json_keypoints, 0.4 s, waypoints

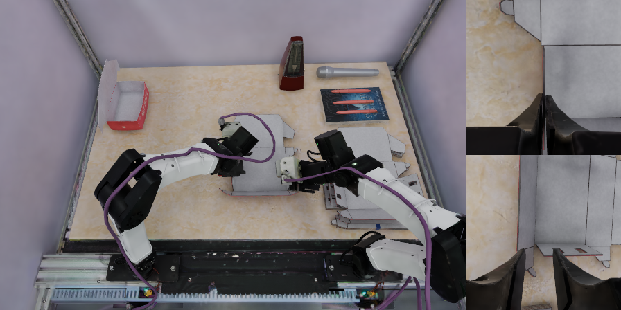R 219 -115 117, 15 72 -68, 97 4 26, 29. L 291 55 54, 50 -3 -86, -1 -100 4, 2. Camera -165 19 969, 49 3 -87, 0 -100 -4
{"right": {"points": [200.8, -200.3, 198.6, 195.4, -115.5, 110.4, 242.7, -113.6, 123.0]}, "left": {"points": [230.2, 59.3, 157.5, 290.4, 44.2, 54.2, 290.6, 66.3, 53.4]}}

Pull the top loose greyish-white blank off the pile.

{"right": {"points": [142.1, -160.8, 203.4, 171.3, -92.7, 105.7, 214.5, -93.5, 130.9]}, "left": {"points": [229.9, 58.8, 157.4, 290.2, 44.7, 54.1, 290.4, 64.7, 53.4]}}
